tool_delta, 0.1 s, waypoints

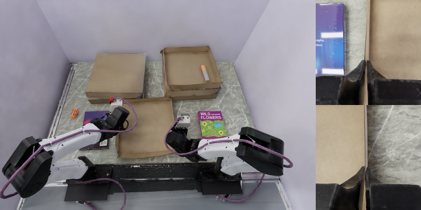R 108 811 346, -8 42 90, 100 7 6, 2. L -194 800 365, -11 73 68, 99 8 7, 2. Camera 858, 2 86 52, 100 -2 0

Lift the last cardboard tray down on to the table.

R492516498494500492498 L503515496493502496498
